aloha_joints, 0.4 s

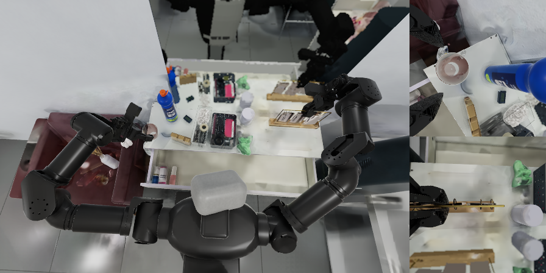R joints 48 -140 -19 -47 -61 -16 86, 536 -452 159, -1 19 -98, 100 0 -1, 4. L joints -3 107 12 -115 108 67 -2, 414 360 108, 37 -21 -91, -50 -87 -1, 92. Camera 58 32 1018, 36 2 -93, 6 -100 0
[-0.045, 1.872, 0.208, -2.013, 1.881, 1.164, -0.035, 1.00, 0.830, -2.442, -0.332, -0.825, -1.061, -0.281, 1.505, 0.04]

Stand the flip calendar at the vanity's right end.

[-0.045, 1.872, 0.208, -2.013, 1.881, 1.164, -0.035, 1.00, 0.838, -2.445, -0.328, -0.810, -1.046, -0.291, 1.487, 0.00]
